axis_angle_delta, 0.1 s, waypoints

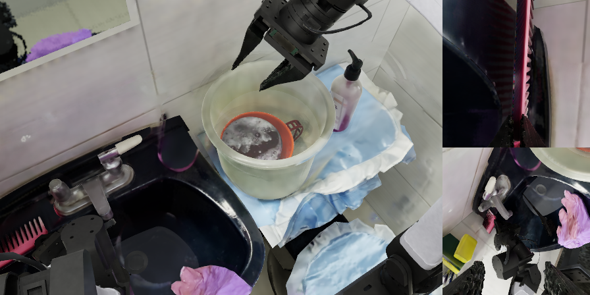R 320 -131 387, 20 55 -81, -76 -44 -48, 46. L 363 245 136, 80 42 -43, 45 7 89, 7. Camera 26 97 825, 42 -26 -87, -52 -85 0

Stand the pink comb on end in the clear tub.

right position: 0.0 0.0 0.0; rotation: 0.87 0.19 0.45 2.6; gripper: 4.5
left position: -8.8 -2.1 4.9; rotation: 0.66 0.20 -0.73 5.6; gripper: 0.0
